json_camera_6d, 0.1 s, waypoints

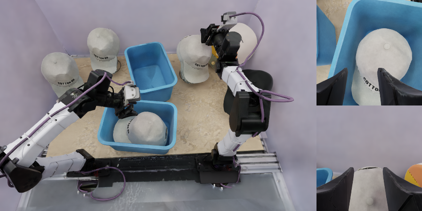R 229 -354 819, -24 -90 36, 96 -17 23, 46. L -94 11 729, 81 14 57, 13 90 -41, 46. Camera 893, -1 -50 -87
{"right": {"position": [0.229, -0.354, 0.819], "rotation": [0.150, -0.397, -0.906, 0.959, -0.165, 0.231], "gripper": 0.046}, "left": {"position": [-0.094, 0.011, 0.729], "rotation": [0.573, -0.405, -0.712, 0.132, 0.904, -0.407], "gripper": 0.046}}

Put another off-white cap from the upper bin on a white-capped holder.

{"right": {"position": [0.229, -0.354, 0.819], "rotation": [0.153, -0.390, -0.908, 0.958, -0.169, 0.234], "gripper": 0.046}, "left": {"position": [-0.048, 0.052, 0.740], "rotation": [0.577, -0.332, -0.746, -0.124, 0.867, -0.482], "gripper": 0.046}}
